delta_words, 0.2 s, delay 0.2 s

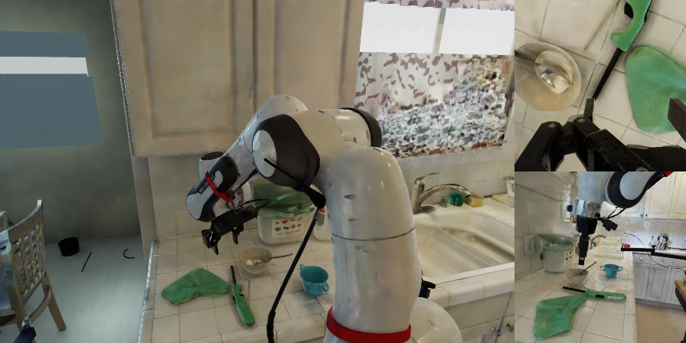R -106 561 881, 6 98 18, -80 16 -57, 73. Camera 730, 0 31 95, 100 0 0

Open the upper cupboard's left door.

R right 52 up 154 near 11 tipaway 11 cw 9 tipleft 6 close 10
